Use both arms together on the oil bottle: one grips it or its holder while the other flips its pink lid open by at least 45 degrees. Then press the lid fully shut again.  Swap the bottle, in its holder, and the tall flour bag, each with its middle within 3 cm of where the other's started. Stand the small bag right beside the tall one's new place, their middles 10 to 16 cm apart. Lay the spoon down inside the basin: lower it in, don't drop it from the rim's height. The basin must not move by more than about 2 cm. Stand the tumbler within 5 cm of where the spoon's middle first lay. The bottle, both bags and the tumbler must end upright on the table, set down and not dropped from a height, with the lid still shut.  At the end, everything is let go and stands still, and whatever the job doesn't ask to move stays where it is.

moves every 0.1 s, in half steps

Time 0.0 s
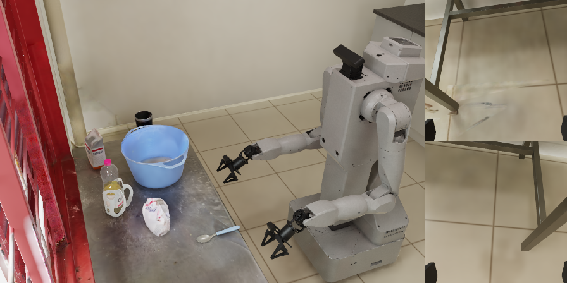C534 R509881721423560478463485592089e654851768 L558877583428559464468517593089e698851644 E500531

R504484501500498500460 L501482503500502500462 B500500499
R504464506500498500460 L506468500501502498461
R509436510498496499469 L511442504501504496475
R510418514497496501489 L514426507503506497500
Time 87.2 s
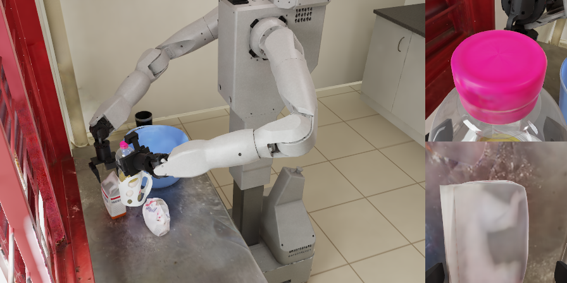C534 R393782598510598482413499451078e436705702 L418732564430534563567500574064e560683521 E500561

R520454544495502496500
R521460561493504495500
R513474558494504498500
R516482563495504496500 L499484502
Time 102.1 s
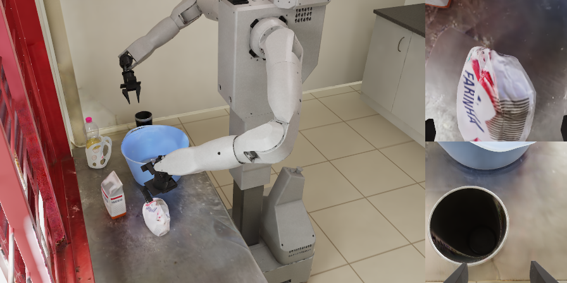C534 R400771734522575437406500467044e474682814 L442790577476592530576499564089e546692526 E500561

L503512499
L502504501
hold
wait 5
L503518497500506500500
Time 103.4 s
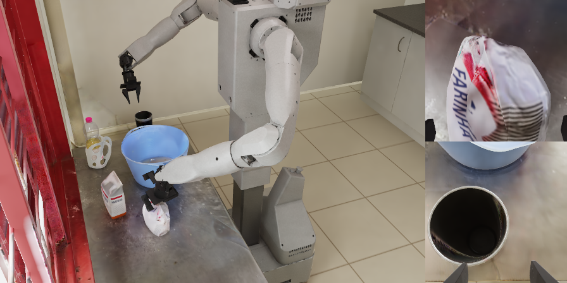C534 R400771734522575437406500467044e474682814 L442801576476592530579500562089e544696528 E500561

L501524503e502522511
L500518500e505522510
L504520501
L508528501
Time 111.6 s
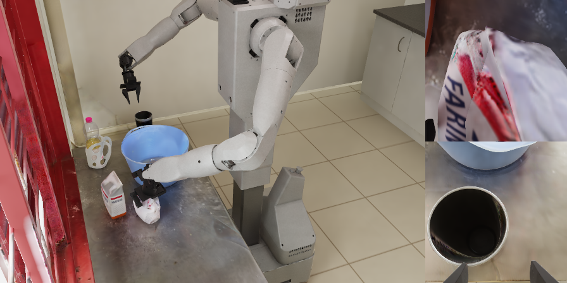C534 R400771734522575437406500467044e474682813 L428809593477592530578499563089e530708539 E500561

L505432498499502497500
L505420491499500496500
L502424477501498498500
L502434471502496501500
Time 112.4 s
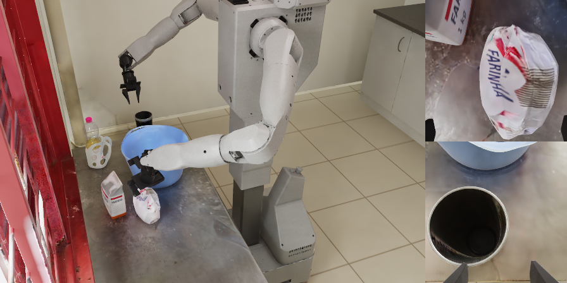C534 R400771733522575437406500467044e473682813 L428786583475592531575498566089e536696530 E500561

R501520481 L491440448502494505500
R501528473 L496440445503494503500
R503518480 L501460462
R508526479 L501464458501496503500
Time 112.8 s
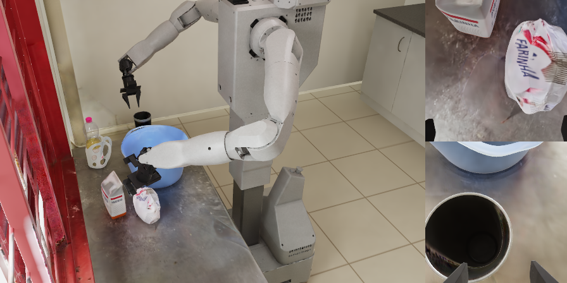C534 R400775729522574437406499466044e472686811 L426777574470590531572500569089e540690527 E500561

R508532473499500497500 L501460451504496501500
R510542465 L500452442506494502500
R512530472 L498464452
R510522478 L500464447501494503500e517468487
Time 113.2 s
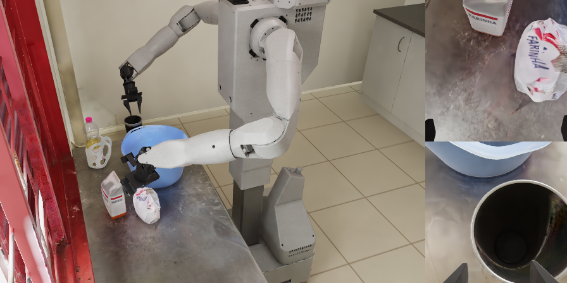C534 R402782724523573436406501466044e471690808 L426770566468589533571500571089e543687525 E500561

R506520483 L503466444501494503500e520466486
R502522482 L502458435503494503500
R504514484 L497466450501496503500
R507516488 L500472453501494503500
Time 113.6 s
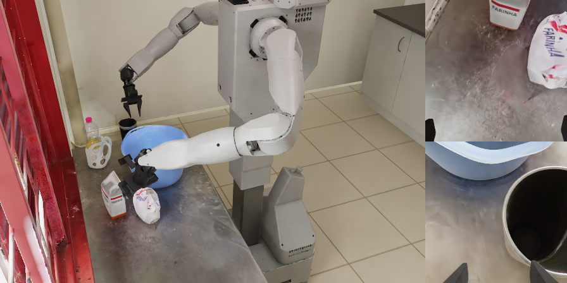C534 R402783721522573436406499467044e471692807 L425764556465588532568501573089e547682523 E500561

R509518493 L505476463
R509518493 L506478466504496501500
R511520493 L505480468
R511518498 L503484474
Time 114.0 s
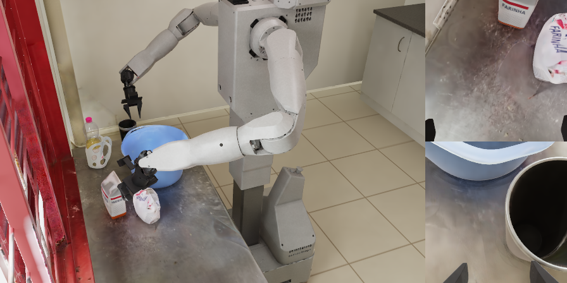C534 R403786720522574436406500467044e470694806 L425761551463587533567500574089e548681522 E500561

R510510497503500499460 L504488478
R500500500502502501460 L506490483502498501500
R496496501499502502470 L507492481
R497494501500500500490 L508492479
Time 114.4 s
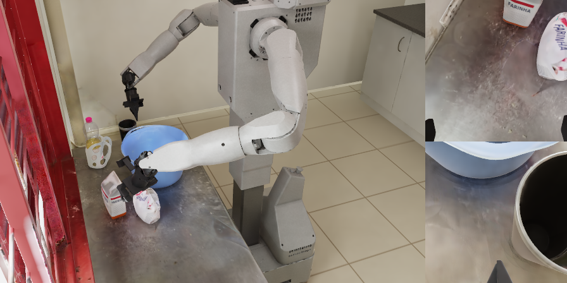C534 R404788720522574437406501467000e471694806 L426760548462586533567500575089e550680522 E500561

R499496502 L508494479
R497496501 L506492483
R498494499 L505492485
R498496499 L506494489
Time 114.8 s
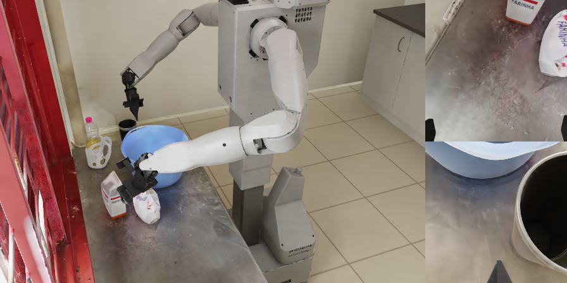C534 R404788720523574437406501467000e471694806 L426759546462586534566500575089e550680521 E500561

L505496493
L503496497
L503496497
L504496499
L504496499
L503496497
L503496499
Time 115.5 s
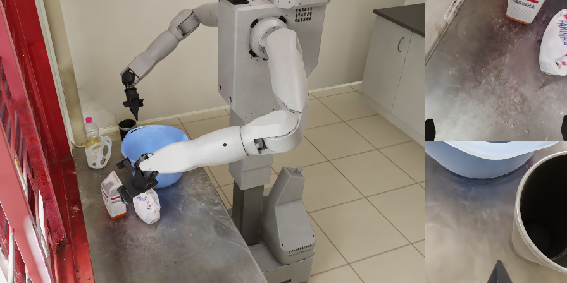C534 R404788720523574437406501467000e471694806 L426759545462586534566500575089e551679521 E500561

hold
hold
hold
hold
hold
hold
hold
hold
R500496500
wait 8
R493490512500500500540
R487484525500500500540
R468472523499500502537
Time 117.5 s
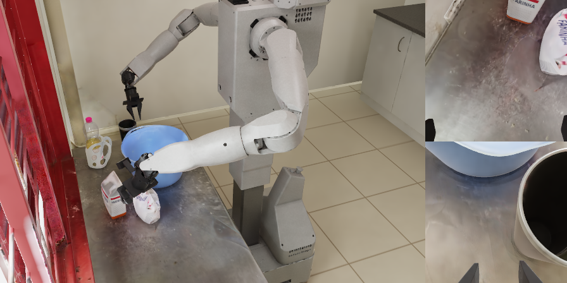C534 R403787722524574437406502466034e470694806 L426759545462586534566500575089e551679521 E500561

R453462519499502502516
R440454495499502502504
R437456473
R443470447
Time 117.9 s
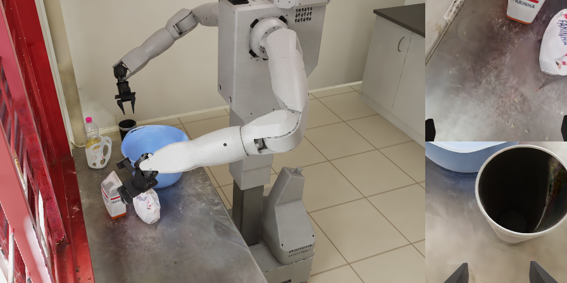C534 R392780722523575437405501468043e467694804 L426759545462586534566500575089e551679521 E500561

R449482430
R464488442
R473496446
R477502447
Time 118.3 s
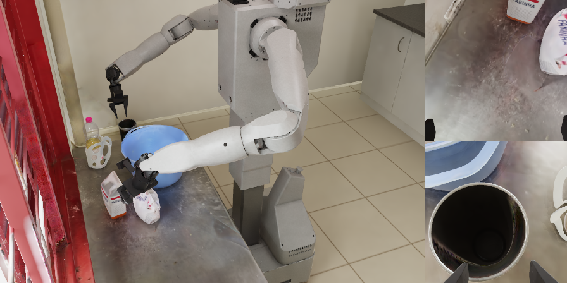C534 R386779711523574437406501467043e461699796 L426759545462586534566500575089e551679521 E500561

R481502465
R495510462
R503522469
R505526474
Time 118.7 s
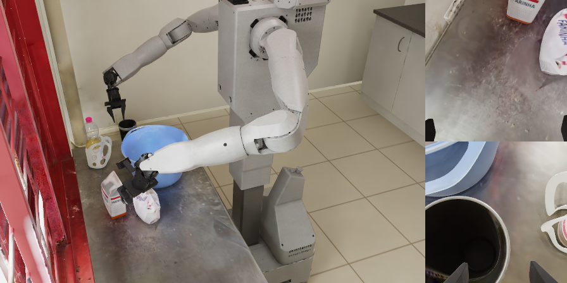C534 R384781706523574437406501467043e459702792 L426759545462586534566500575089e551679521 E500561

R507520475
R506516479
R504514484e504516489
R504512489e505514491
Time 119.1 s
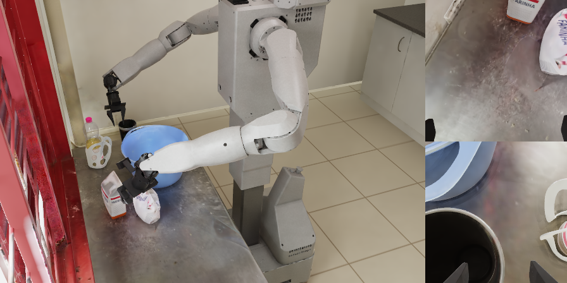C534 R384783702522574437406500467043e459705790 L426759545462586534566500575089e551679521 E500561

R509514488
R510516491
R508516490
R506514489
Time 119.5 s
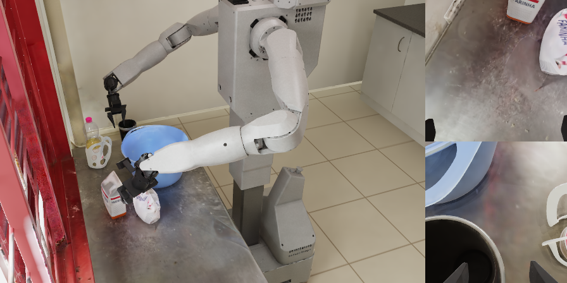C534 R385786700522574437406500467043e459706788 L426759545462586534566500575089e551679521 E500561

R505508493500500500460
R503504497500500500460
R503502499500500500471
R504504501500500500491
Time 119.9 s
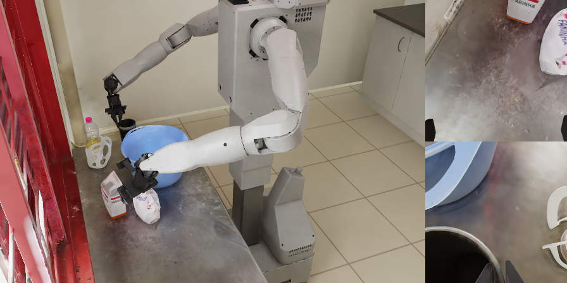C534 R385786699522574436406500467010e459707788 L426759545462586534566500575089e551679521 E500561

R502504501500500500491
R502504501500500500491
R502504501
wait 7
R495482507
R486462514
R479432511
R473410509
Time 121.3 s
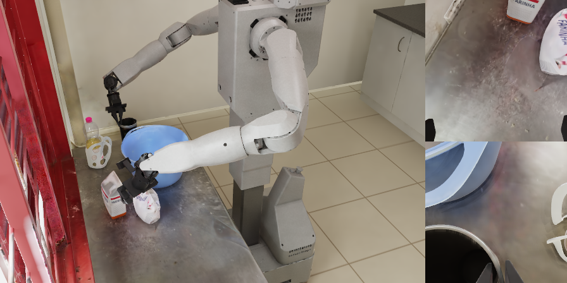C534 R386783702524575438406502466009e459705789 L426759545462586534566500575089e551679521 E500561

R464376493
R461358484
R468356476
R474358473
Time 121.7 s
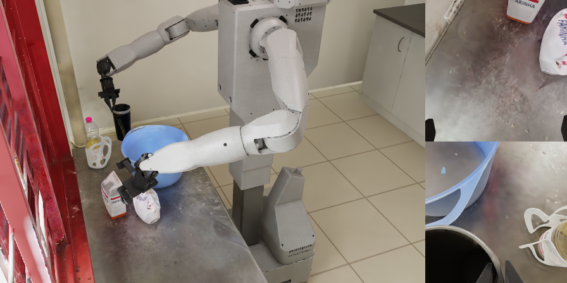C534 R380760699523575438406502467009e456698791 L426759545462586534566500575089e551679521 E500561

R485362465
R492362457e484476496
R503368444e484484492
R516380433
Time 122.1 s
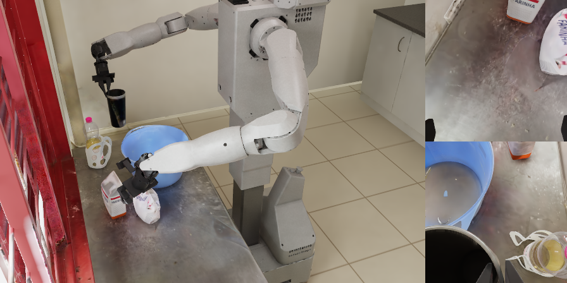C534 R379737691522575437405501468009e453694791 L426759545462586534566500575089e551679521 E500561

R537400416
R551410406
R550430414
R544446427
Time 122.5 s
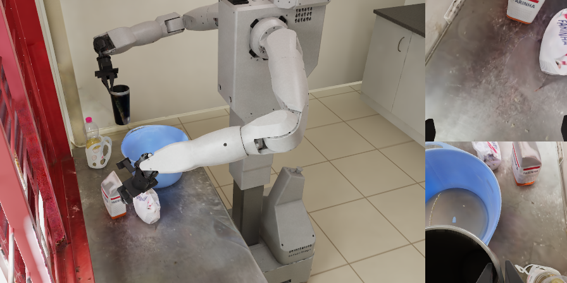C534 R388725675523575438406501467009e450694788 L426759545462586534566500575089e551679521 E500561

R540458436
R529466455
R534470453
R539476446
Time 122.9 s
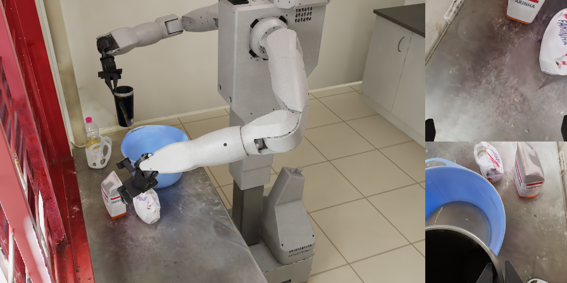C534 R394722666522575437405501468009e448695785 L426759545462586534566500575089e551679521 E500561

R549476435e491522471
R540478449e494518475
R539482450
R544492448
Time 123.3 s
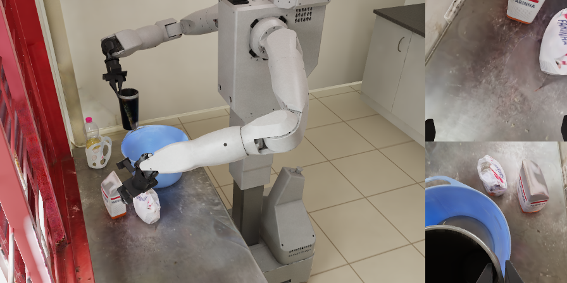C534 R401720656522575437405500468009e447699780 L426759545462586534566500575089e551679521 E500561

R551494442
R545490453
R543490452
R543492447
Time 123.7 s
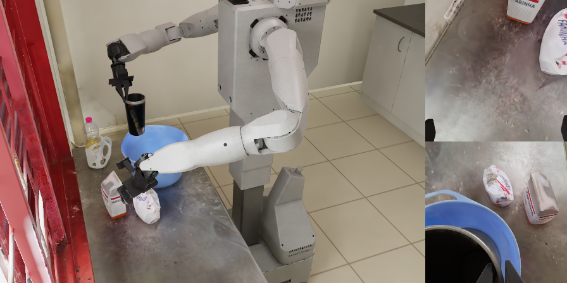C534 R409722647522575437405500468009e446702775 L426759545462586534566500575089e551679521 E500561

R549494441
R545490452
R544492454
R544498450
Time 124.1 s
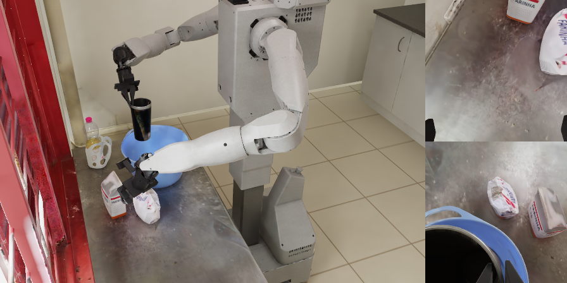C534 R416723638521575437405500468009e445706770 L426759545462586534566500575089e551679521 E500561

R551500442
R547494453e489504471
R546498455e491502473
R542500454
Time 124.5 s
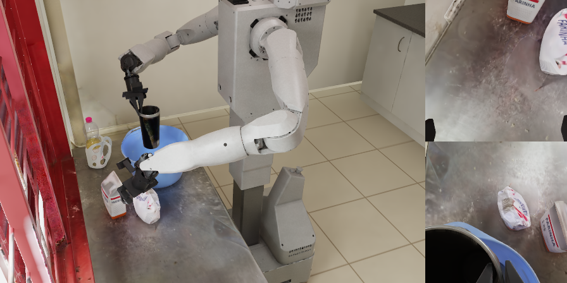C534 R425727630523575438405502467009e445710764 L426759545462586534566500575089e551679521 E500561

R540494442
R543490452
R546498455
R545506452e494508464
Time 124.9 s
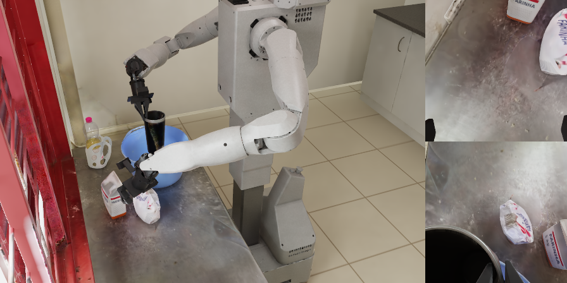C534 R432728620521575437405500468009e444713757 L426759545462586534566500575089e551679521 E500561

R550510446e494510459
R547502458
R539494457
R537500452
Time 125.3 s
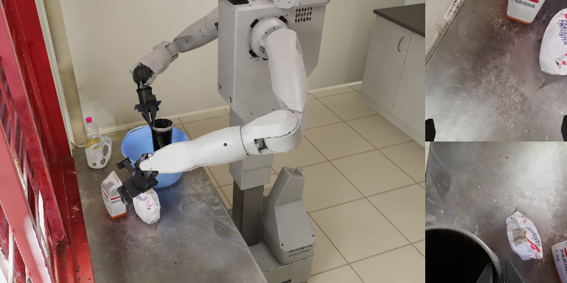C534 R439732612521575437405500468009e444716750 L426759545462586534566500575089e551679521 E500561

R549514448
R547508458e495502466
R547512460e495498468
R537510458
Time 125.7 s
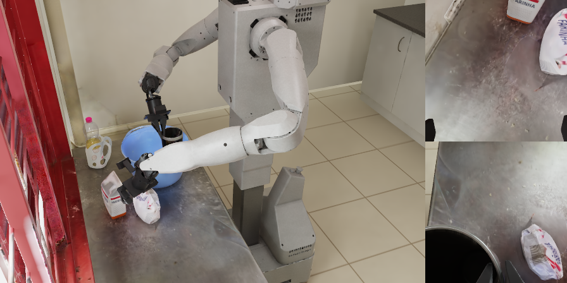C534 R449738605523575438406502467009e445720744 L426759545462586534566500575089e551679521 E500561

R531506445
R538504459
R549514460e500504466
R545522457e500504464
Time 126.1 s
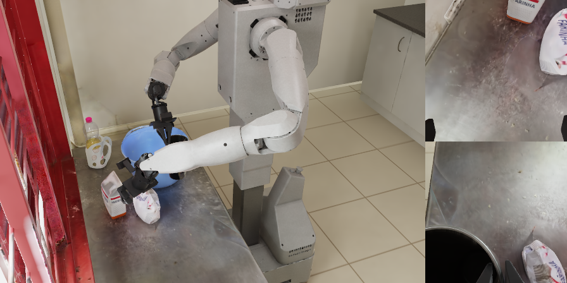C534 R456743596522575438406501467009e447723737 L426759545462586534566500575089e551679521 E500561

R541524451
R530500460
R538506461
R541520457e503502463
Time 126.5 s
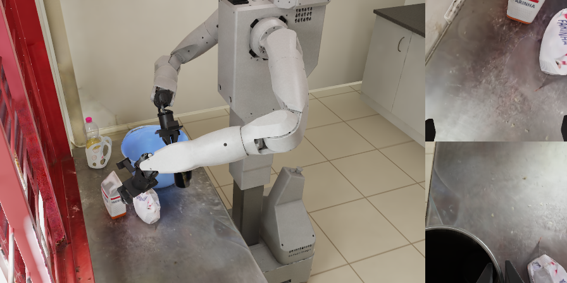C534 R461747589521575437405500468009e448726730 L426759545462586534566500575089e551679521 E500561

R548534451e506504455
R543516464
R534502459
R530510453
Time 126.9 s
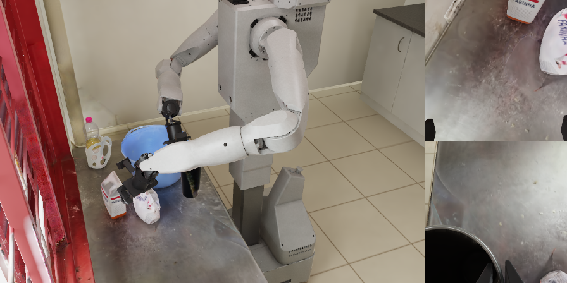C534 R468755582521575438405500467009e450728724 L426759545462586534566500575089e551679521 E500561

R544526448e509504452
R543520464e498494465
R545516465
R526508452
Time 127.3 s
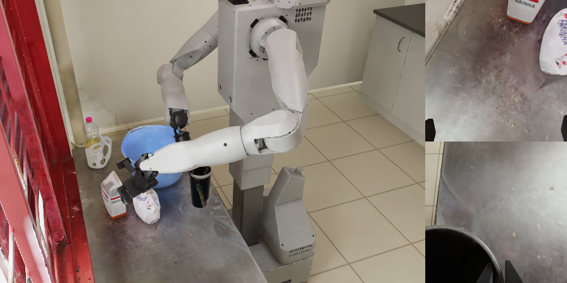C534 R477763576523575438406501467009e453730717 L426759545462586534566500575089e551679521 E500561

R532516441
R538512461e504494461
R551518465e504492461
R543522458
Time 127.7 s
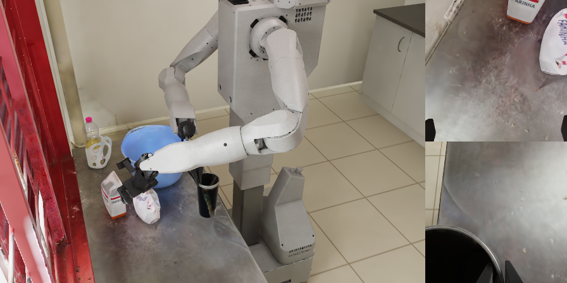C534 R485770569523576439406502466009e455731710 L426759545462586534566500575089e551679521 E500561

R529516443
R531504456
R546510461e509494458
R544522461e509492457
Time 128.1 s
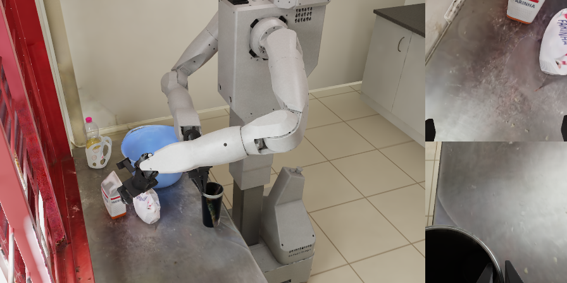C534 R491776562522575438406501467009e459732702 L426759545462586534566500575089e551679521 E500561

R536522460
R523508461
R521506467
R518514479
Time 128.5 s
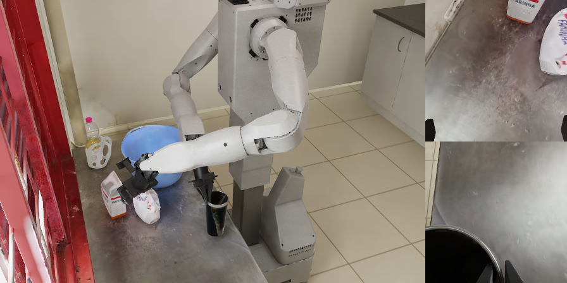C534 R494781556521575437406500467009e461732696 L426759545462586534566500575089e551679521 E500561

R514510486e497490484
R510506491e494486487
R506500489
R496496488
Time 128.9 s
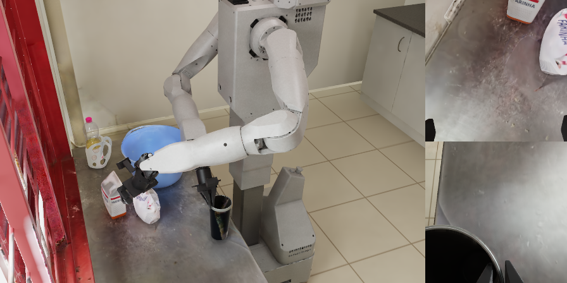C534 R497785555523575438406501467009e462732695 L426759545462586534566500575089e551679521 E500561

R497496490
R498500493
R499506497
R498512499
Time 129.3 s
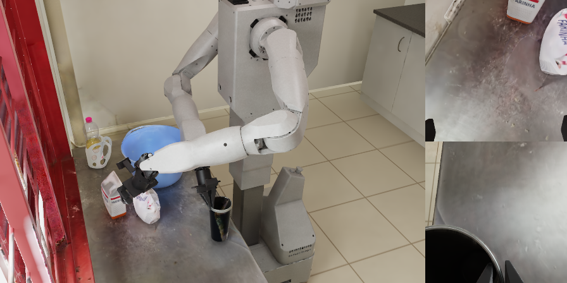C534 R497785554523574436406501467009e462732694 L426759545462586534566500575089e551679521 E500561

R496510501
R495508502
R494506504
R497506503
R497506503
R497504503
R496504505
R496504505
R497504503502500501533
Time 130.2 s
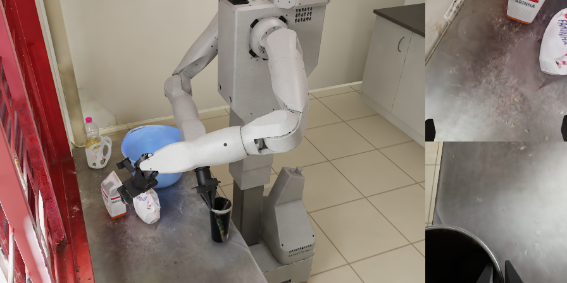C534 R497785553523573436406500466012e462732694 L426759545462586534566500575089e551679521 E500561

R497504503502500501533
R497502503502500501527
R499496502502500501507
R499496502
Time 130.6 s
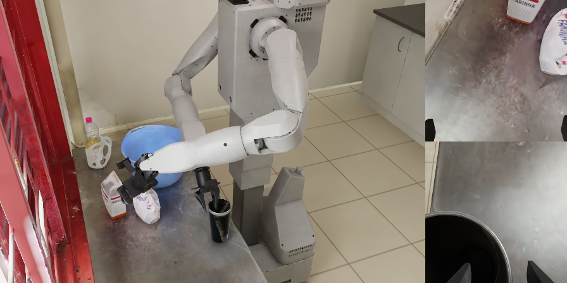C534 R497786554522574436406500467040e462732694 L426759545462586534566500575089e551679521 E500561

R502496501
R500496500
R496478511
R491462524
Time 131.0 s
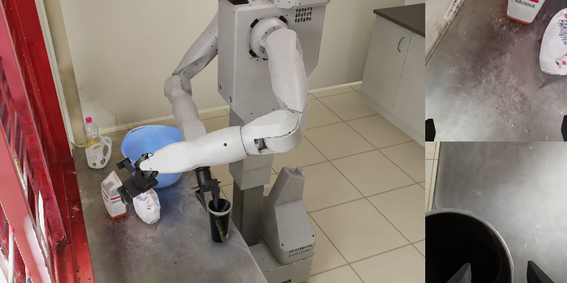C534 R497786556523575438406500466040e462732695 L426759545462586534566500575089e551679521 E500561

R483436541
R471420549
R469404550
R471404551
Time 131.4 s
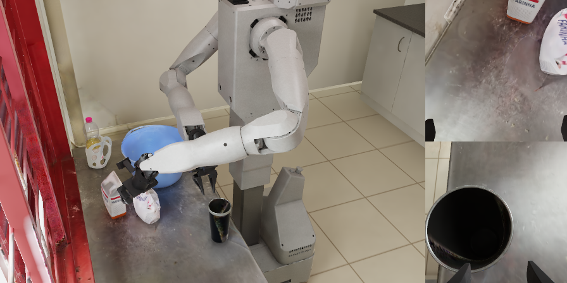C534 R494772565523575438406501466040e455730704 L426759545462586534566500575089e551679521 E500561

R478416543e450460539
R483426536e449454530
R483452517
R487474502
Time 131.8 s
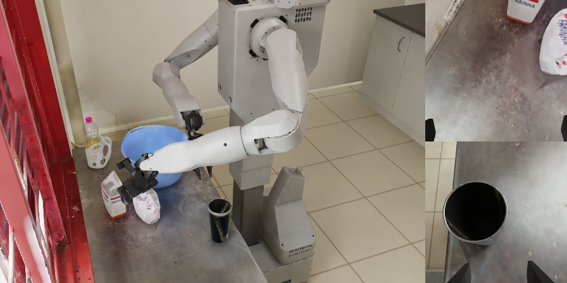C534 R491761571522575437406500466040e448724709 L426759545462586534566500575089e551679521 E500561

R495490496
R503494497
R503492497
R501490496
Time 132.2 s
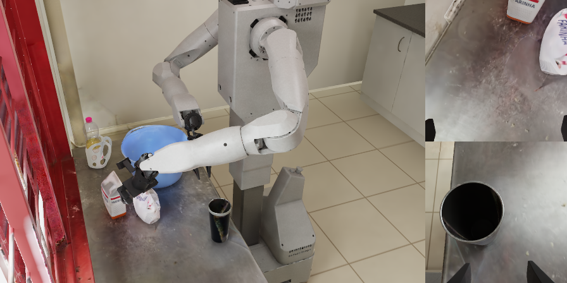C534 R490761571522575437406500467040e448724710 L426759545462586534566500575089e551679521 E500561

R501492496
R503494497
R501494498
R503496499
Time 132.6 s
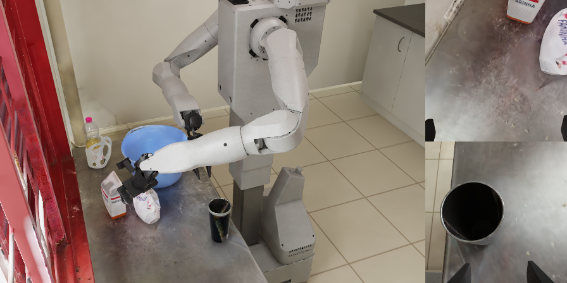C534 R490761571522575437406500467040e448724710 L426759545462586534566500575089e551679521 E500561

R501494498
R501496498
R501496498
R500496500
